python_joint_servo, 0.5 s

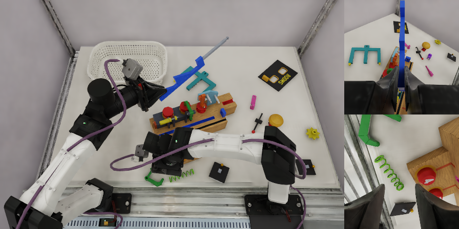R joints 74 107 85 -53 4 -11, 118 51 86, 12 22 -97, 99 -9 11, 50. L joints -25 55 53 1 29 -11, 269 88 339, 59 -81 -2, -79 -58 21, 9. Camera -182 46 958, 50 1 -86, 1 -100 -1
right.servo_j([1.292, 1.866, 1.478, -0.928, 0.072, -0.198])
right.gripper.move(0.050)
left.servo_j([-0.429, 0.961, 0.926, 0.011, 0.515, -0.194])
left.gripper.move(0.009)

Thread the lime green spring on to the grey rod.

right.servo_j([1.377, 2.098, 1.688, -1.158, 0.017, -0.558])
right.gripper.move(0.051)
left.gripper.move(0.000)
